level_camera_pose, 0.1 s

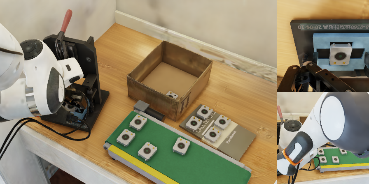R -221 847 708, 10 95 29, -95 1 30, 81. Camera 899, 0 74 67, 100 0 0
R445712427510595529405501530081

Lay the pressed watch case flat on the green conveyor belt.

R444712426509595529405500530082
